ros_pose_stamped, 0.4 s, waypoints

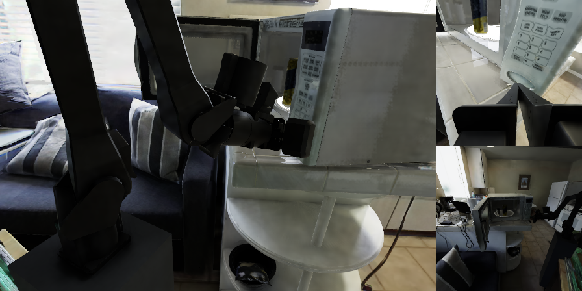R 335 -148 77, 90 -30 -33, -26 -95 16, 0. Camera -142 -241 269, 81 39 -43, 45 -89 5
pose: {position: {x: 0.3346, y: -0.1479, z: 0.0767}, orientation: {x: 0.812, y: -0.061, z: 0.564, w: 0.140}}
gripper: {position: 0.0000}

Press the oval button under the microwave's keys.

pose: {position: {x: 0.3161, y: -0.1422, z: 0.0918}, orientation: {x: 0.811, y: -0.064, z: 0.565, w: 0.139}}
gripper: {position: 0.0726}
